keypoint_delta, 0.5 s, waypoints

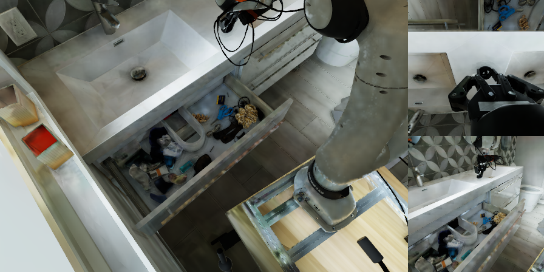R 95 749 867, -15 97 17, -76 0 -65, 40. Camera 789, 0 89 45, 100 0 0

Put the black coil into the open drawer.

R510469473474501472533502522
